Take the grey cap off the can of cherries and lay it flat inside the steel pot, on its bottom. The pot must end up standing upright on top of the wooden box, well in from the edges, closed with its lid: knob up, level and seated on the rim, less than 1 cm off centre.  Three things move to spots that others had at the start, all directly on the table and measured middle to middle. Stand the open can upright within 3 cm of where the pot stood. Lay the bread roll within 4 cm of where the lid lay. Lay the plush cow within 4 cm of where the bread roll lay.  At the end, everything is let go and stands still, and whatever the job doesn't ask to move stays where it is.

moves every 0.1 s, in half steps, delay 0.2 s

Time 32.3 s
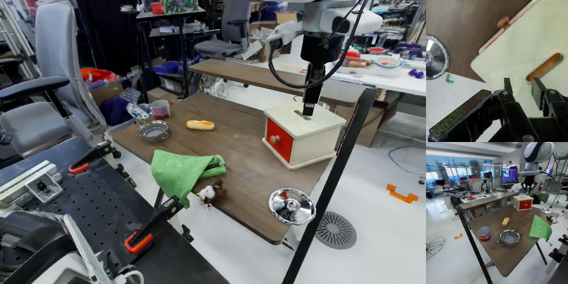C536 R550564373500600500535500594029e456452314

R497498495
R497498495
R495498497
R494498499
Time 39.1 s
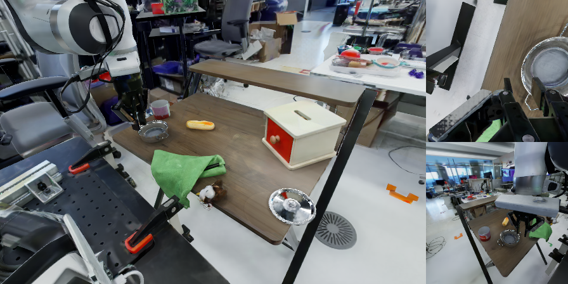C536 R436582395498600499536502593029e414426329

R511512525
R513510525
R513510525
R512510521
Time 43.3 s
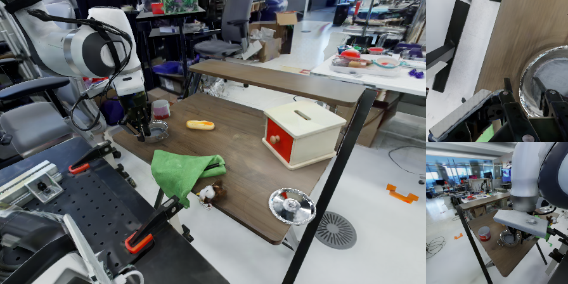C536 R436594398500600500535500594029e415435336

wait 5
R498498498500500500472
R498498498500500500472
R498498498500500500474
R498498498500500500484
R498498498500500500493
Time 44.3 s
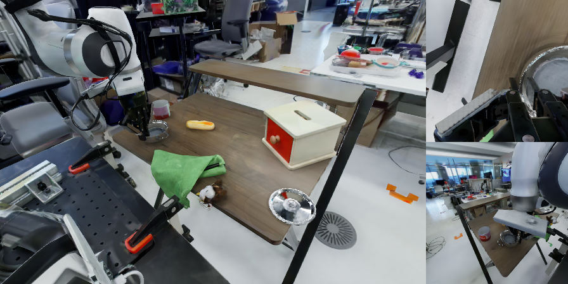C536 R436594398500600500535500594012e415435336

R498498498498500500493
R498498498498500500493
hold
hold
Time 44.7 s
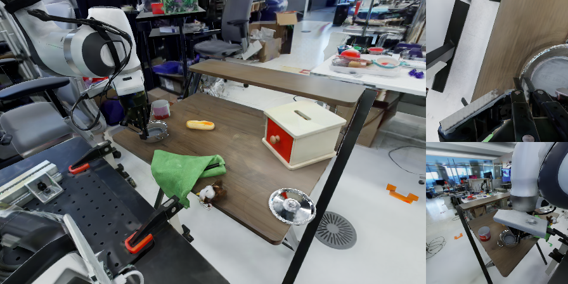C536 R436594398500600500535500594007e415435336

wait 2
R498476498
R498454498
R511416494
R525384489
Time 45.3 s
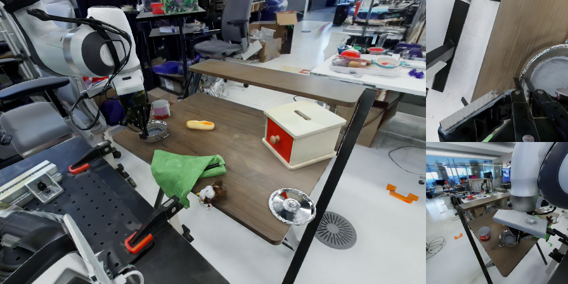C536 R436594398500600500535500594007e415435337

R556374479
R583378469
R598406464
R600434463
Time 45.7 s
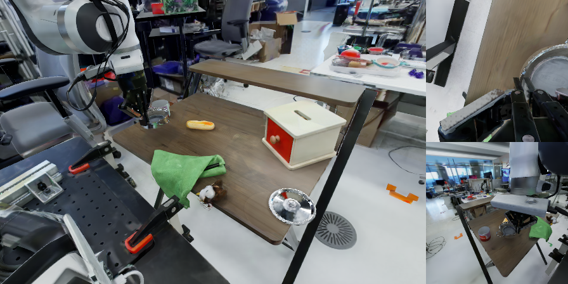C536 R439582399501600499536500593007e413427331

R594456465
R560478476
R559484484501496504493
R566486488501496504493
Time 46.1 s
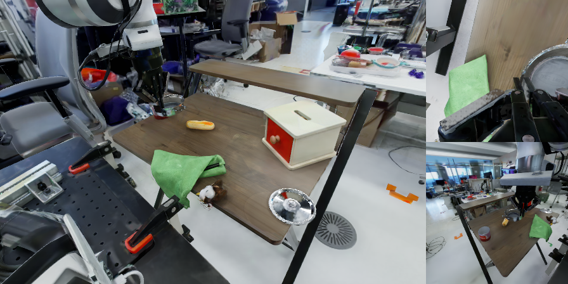C536 R456568393501600499537500593007e416420321

R582482489501496504493
R569484493
R577484494
R579486493
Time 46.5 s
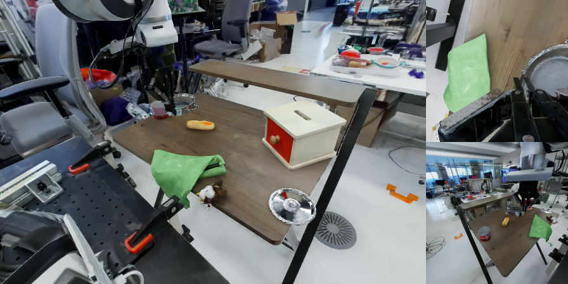C536 R465566390501600499537500593007e419420319

R590488491
R573494495
R579496497
R582500498
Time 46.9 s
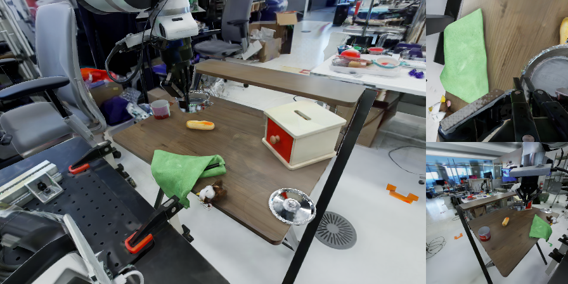C536 R476563387501600499537500593007e422420317

R595500496
R578504499
R582504498
R586504498
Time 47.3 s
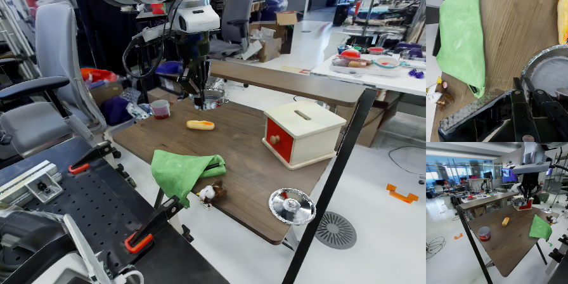C536 R486560385501600499537500593007e425421316

R597502497
R578504499
R582506498
R587506496
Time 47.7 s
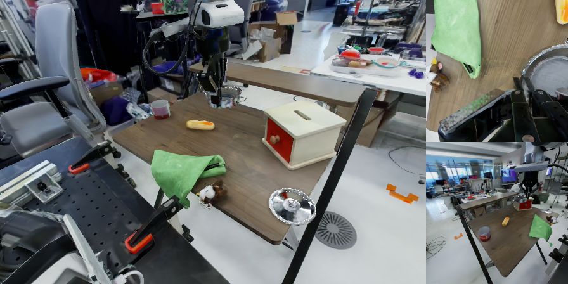C536 R495559383501600499537500593007e428422315

R599504495
R582506499
R587506496
R589506497
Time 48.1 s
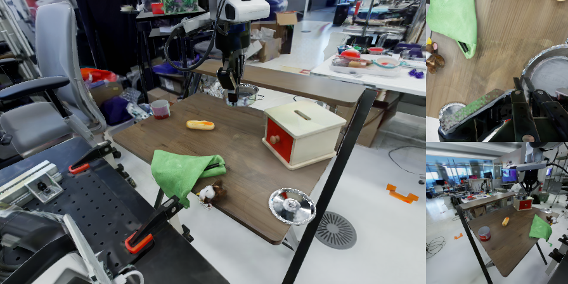C536 R508557380501600499537501593007e433425315

R600506493
R582508498
R587510496
R591512497
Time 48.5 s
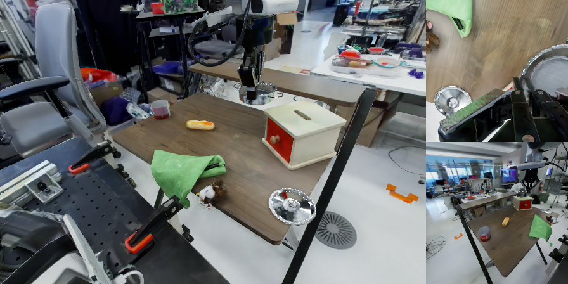C536 R518555378501600499537501593007e437428315

R603512496
R587514496
R593522496
R591526497
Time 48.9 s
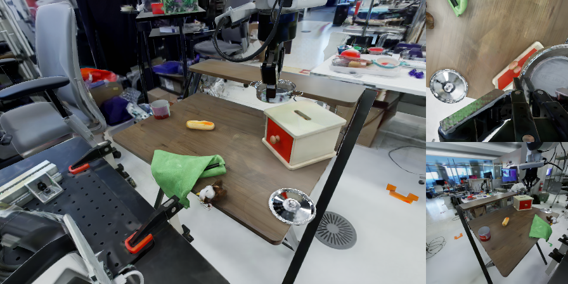C536 R529554376501600499537501593007e442433315

R593528498
R582528499
R567540502
R550548505
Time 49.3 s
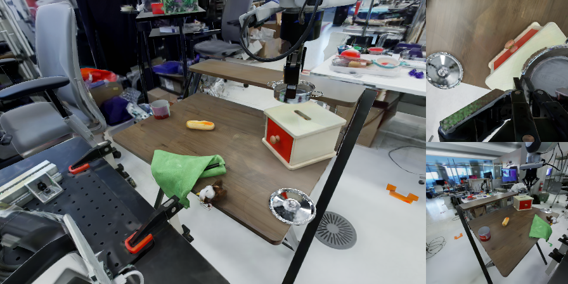C536 R540554374500600499537501593007e447439315

R540552507
R532548505
R526542504
R522538503
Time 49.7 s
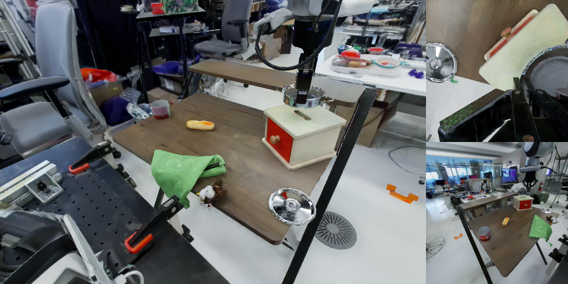C536 R545558374500600498537501593007e451445316

R520532500
R518532500
R518534500
R518532500
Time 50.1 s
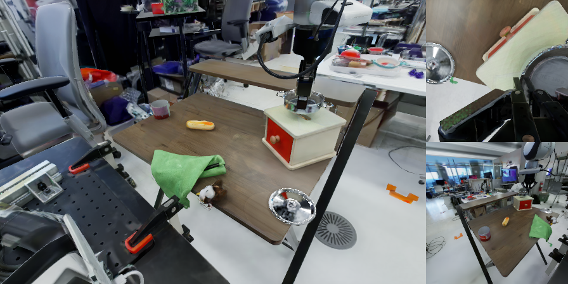C536 R546561374500600498537502593007e452448317

R520530502
R520524502
R520520502504496499521
R520518502504496499521
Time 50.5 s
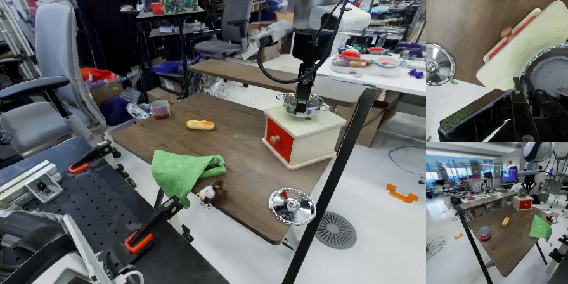C536 R545563374499600498537502593007e452449317

R520518502504496499521
R518518502504498501511
R514518501
R507512504
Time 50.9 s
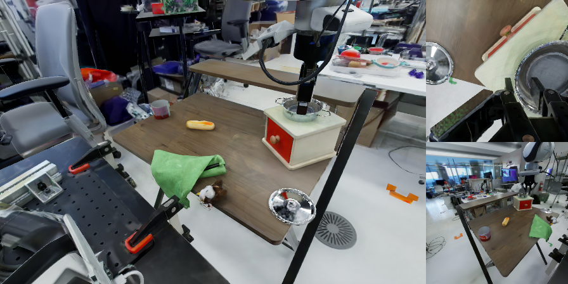C536 R547564374499600498536502593027e453450317

R503506505
R498498508
R497494505
R496494501
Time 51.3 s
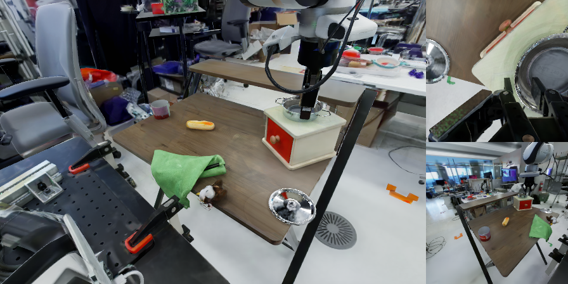C536 R548566373499600499535501594028e454453317

R497496497
R495498495
R495498495
R495498495
R495498497
R495498497
R495498497
R495498497
R495498497
R495498497
R495498497
R497496497
R497496497
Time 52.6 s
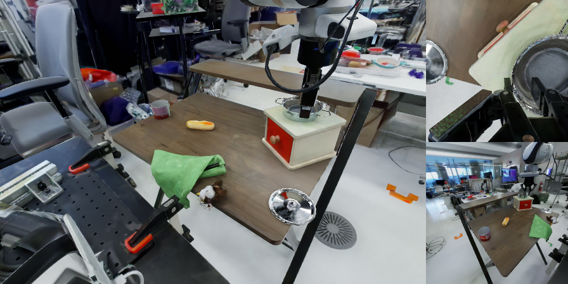C536 R548566374499600500535500594028e454453317

R498496500
hold
hold
hold
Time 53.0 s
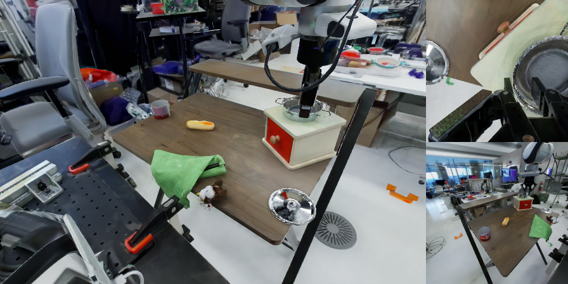C536 R548566374499600500535501594028e454452317

hold
R500478500
R500456500
R490448471498500500506
R479450444498500500506
R473464429498500500505
R470486414
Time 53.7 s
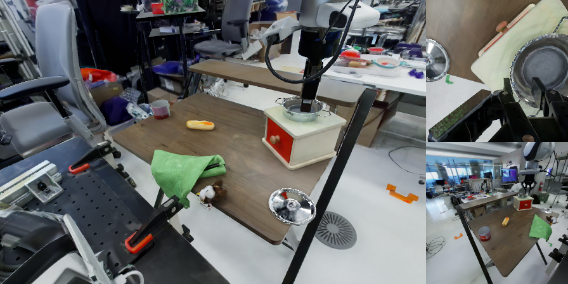C536 R548561374499600500536500593032e453449316

R471506406
R468520401
R478520424
R477522427
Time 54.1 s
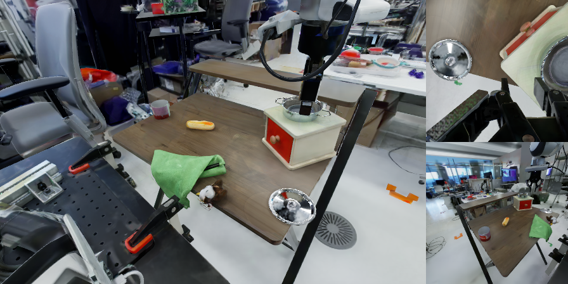C536 R544559362498600499537501593034e450440311

R479524428501496496500
R477528419501496496500
R485520435501496496500
R487528436503496497500
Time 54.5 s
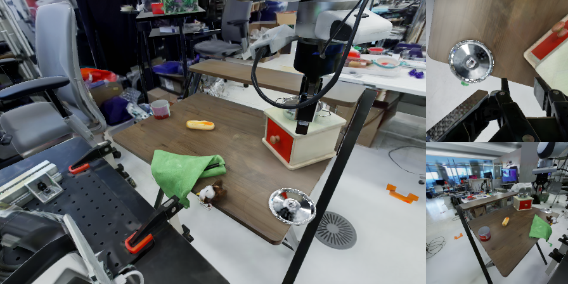C536 R539563351498600499537502593034e449435308

R489538438503496495500
R487550436503496495500
R493540449503496495500
R498544461
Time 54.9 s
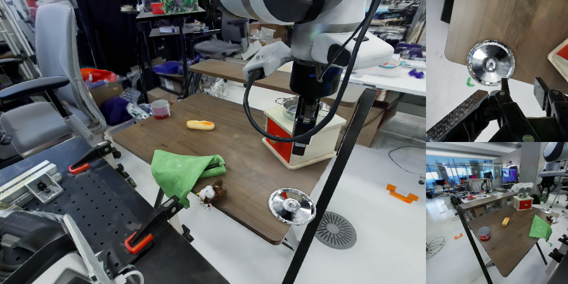C536 R535569342497600498536502593034e449433305

R506544475503498495500
R510546482
R513548487
R517546487
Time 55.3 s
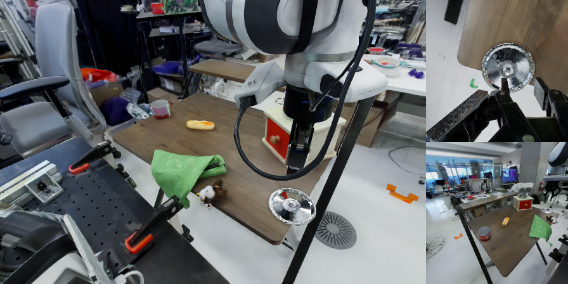C536 R532575335498600498536502593034e450433303

R520538492
R523532497
R525530499
R524528501503496497500
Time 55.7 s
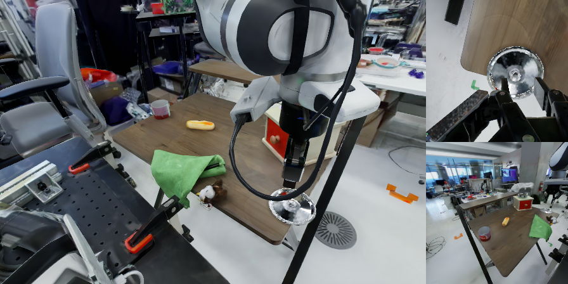C536 R530580333498600498536502593034e451435303

R526530502
R526532502503498495500
R530530504503498495500
R530526504503498495500
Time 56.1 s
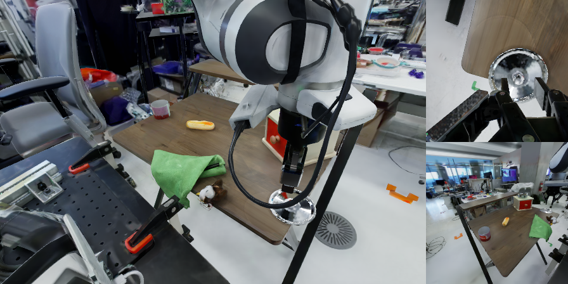C536 R530583332497600498536503593034e452436304

R530520504503498495500
R531514507503498495500
R531512507503498495500
R531512507503498497500
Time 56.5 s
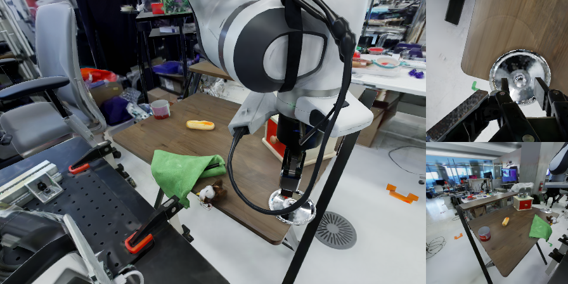C536 R530585332498600498536503593034e452437304

R529512506
R528512504
R522510503
R514508501
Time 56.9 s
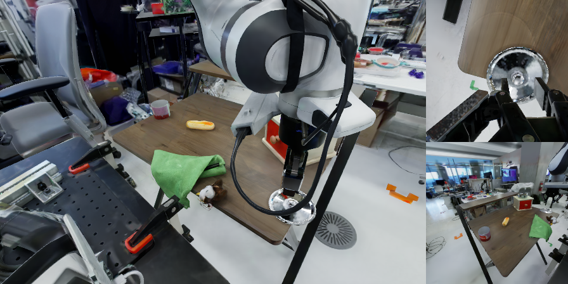C536 R531585332499600499536502593034e453438304

R506504501
hold
R498496500
R496494499
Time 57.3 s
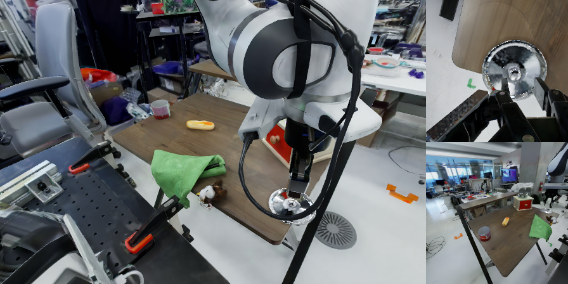C536 R534587333499600499535501594034e454440305

R496496499
R496496499
R496496499
R496496499
R496496499
R496496499
R494512499
R495526497
R493536496
R495540497
R497542497
R500538500
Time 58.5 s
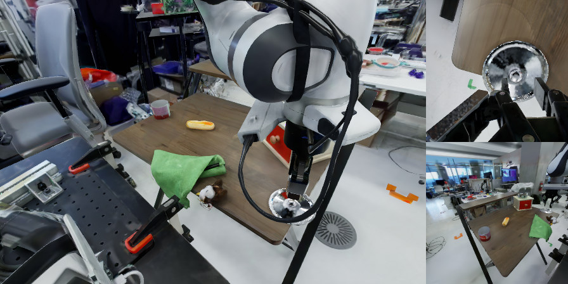C536 R533588333499600499536501593034e455441305

R503534503
R505532503
R507530506
R509530506
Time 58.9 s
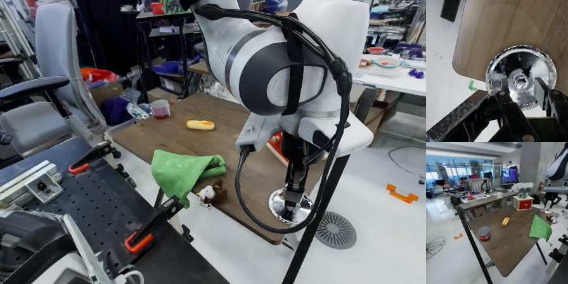C536 R532592332499600499536502593034e456444305

R508524508
R508520508
R508516508
R509514506
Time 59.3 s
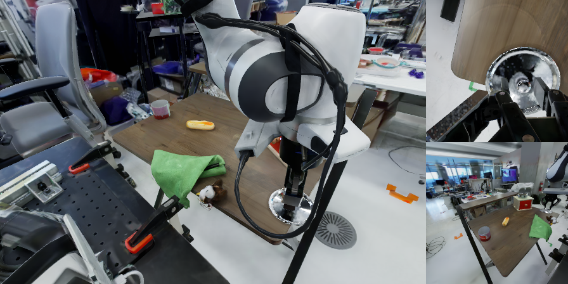C536 R532595331499600499536502593034e457445306

R509512506
R507512506
R505510503
R504506501
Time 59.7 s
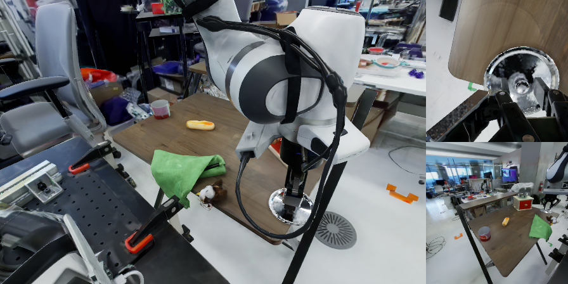C536 R532595332499600499535501593034e457446306

hold
hold
hold
R498496500
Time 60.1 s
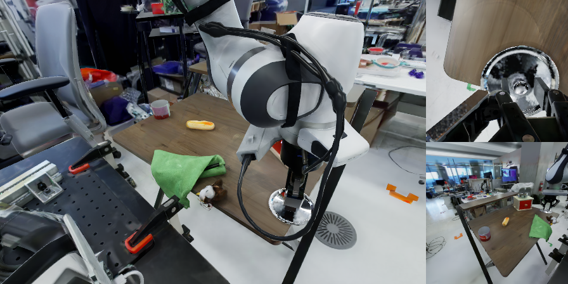C536 R533597332499600499535501594034e458447306

R496498499
R496498499
R496498499
R496498499
R496498499
R496498499
R496498499500500500466
R497498497500500500466
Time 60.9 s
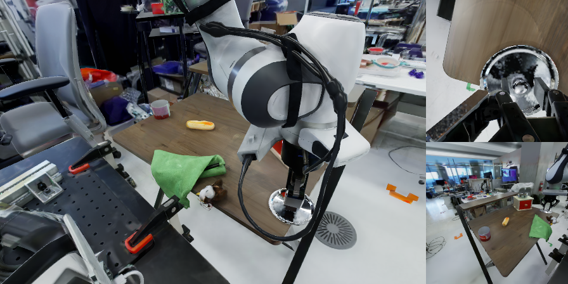C536 R533597332499600499535501594034e458447306

R497498497500500500469
R498498498500500500479
R497498497500500500483
R496498499500500500483
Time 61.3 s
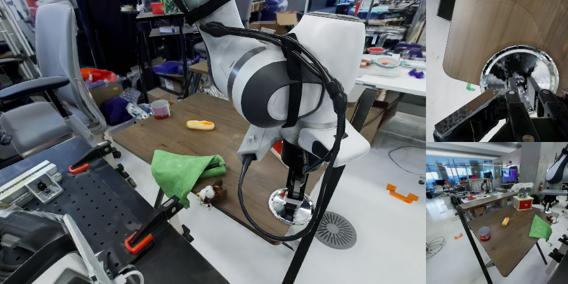C536 R533597332499600499535501594017e458447306

R496498499500500500483
R496498499
R496496499
R498498500
hold
R500474500
R502450500
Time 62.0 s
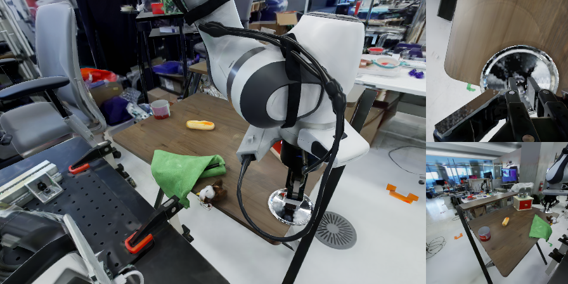C536 R533597332499600499535501593017e458447306

R501410504
R501376506
R497352514
R495340521
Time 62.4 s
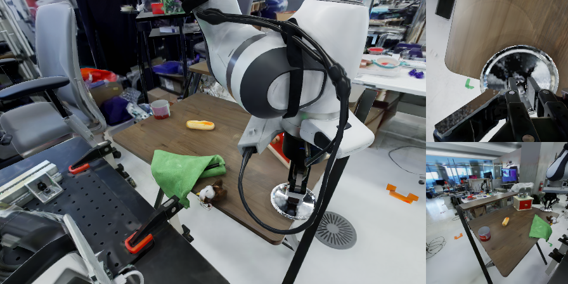C536 R534591333501600500536499593017e456443305

R500342539
R505352554495500503490
R511388564493502503490
R519420572491502502490
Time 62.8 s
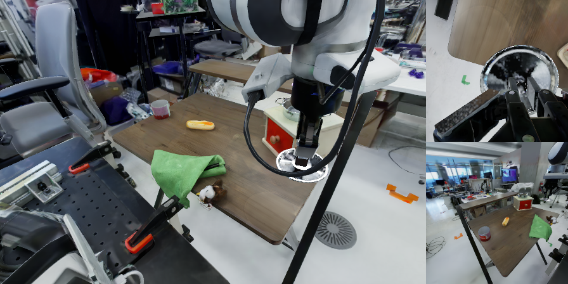C536 R536568338501600503534497594017e449432303

R529446574491504502490
R528472549489504502490
R536488553489504502490
R544500561490504500490
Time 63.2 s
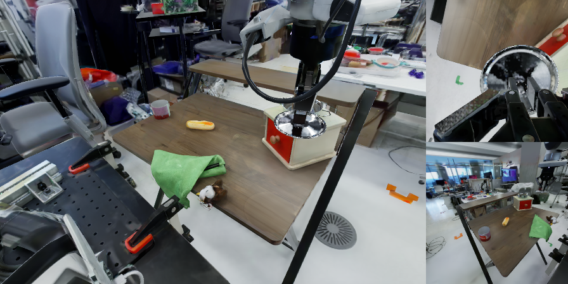C536 R536554350500600504534496594017e444427304

R551506577490504500490
R546510563490504500490
R546514569488504499490
R547516574488504499490
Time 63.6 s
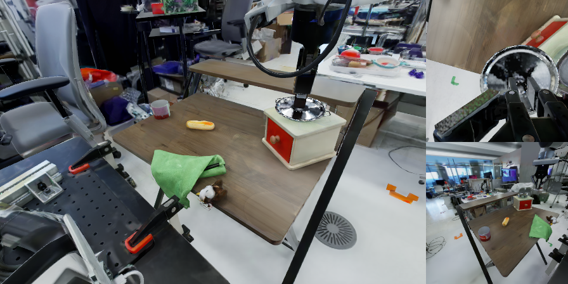C536 R538551359500600505534496594017e445430307

R551516585490504500490
R544516569490504500490
R543524565490504500490
R541528558490504500490
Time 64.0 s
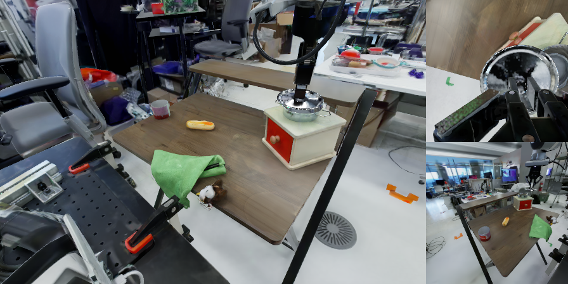C536 R542551370499600504534496594017e447436312

R538530553490504500490
R534528548490502498490
R532526542490502498490
R526522532490504498490
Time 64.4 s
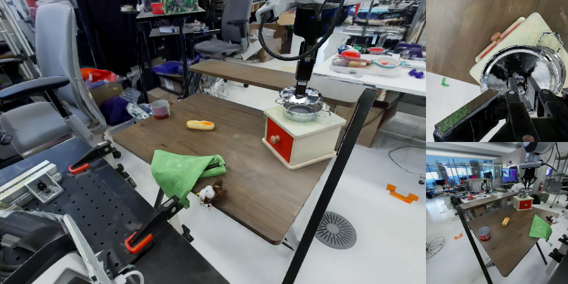C536 R545553377499600504534497594017e450443315

R522524521490504500490
R517526514490504500490
R516528510490504498490
R515530507490504498490
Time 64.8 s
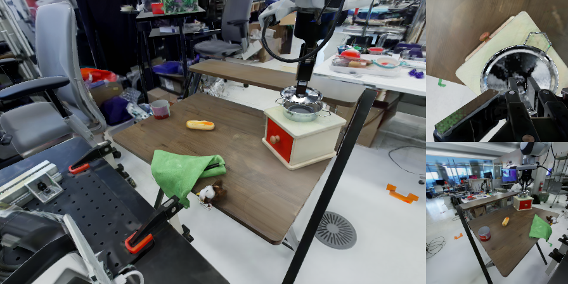C536 R547555382499600504534497594017e452450318

R513530507490504498490
R513528507490504498490
R511522506490504498490
R511516506490502498490
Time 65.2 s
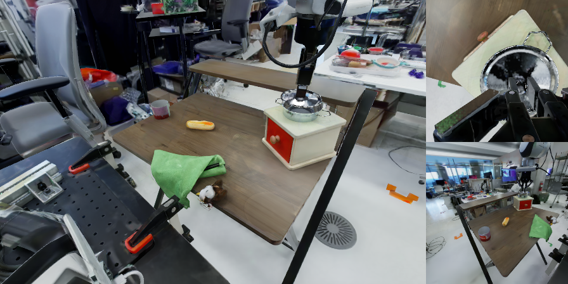C536 R548558383499600504534497594017e453452319

R509512506490502498490
R509510504492502498490
R507510504492502498490
R507510504490504498490
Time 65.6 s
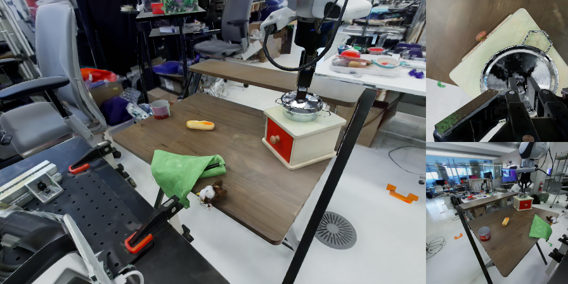C536 R548559383499600503534497594017e453454319

R509508504492504498490
R510500508
R512494509
R511488505
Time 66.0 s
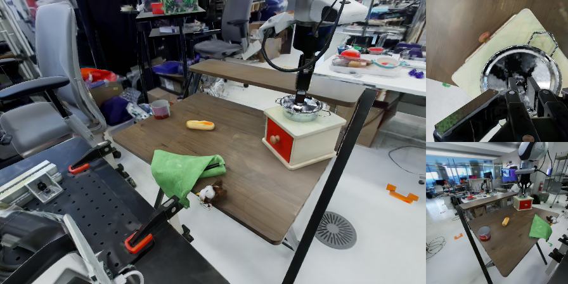C536 R547561383498600500535501594017e454456320

R508490500
R505492497
R501498496
R497500497
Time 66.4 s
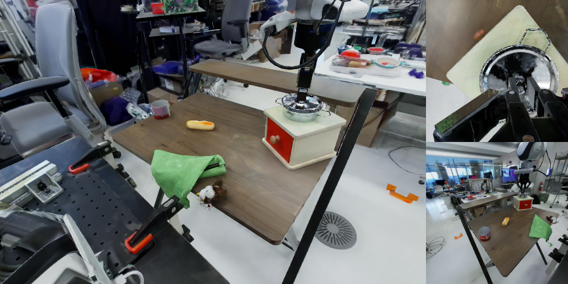C536 R549560384499600500536501593017e454458320

R497502497
R496502499
R496502499
R496502499
R496500499
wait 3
R498502498
R498504500
R500506500
R500508500
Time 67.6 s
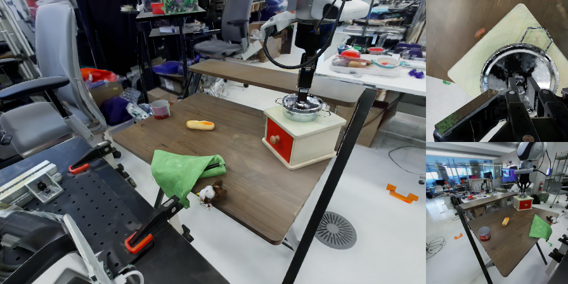C536 R549560384499600499536501593017e454458321

R502510502
R502510502
R503508503
R503506503
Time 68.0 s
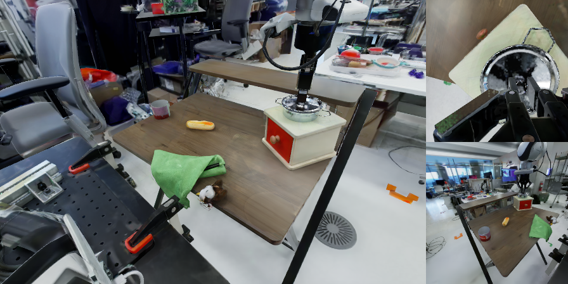C536 R549561383499600499536502593017e454458321

R505504505
R505502505
R505502505502498498517
R505502505502498498517
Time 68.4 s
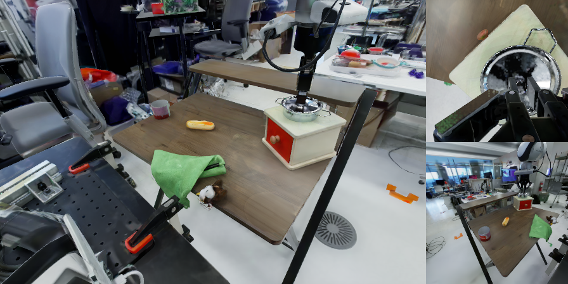C536 R549562383499600499536502593017e454458321

R505502505502498498517
R505502505502498498510
R503502505
R503502503
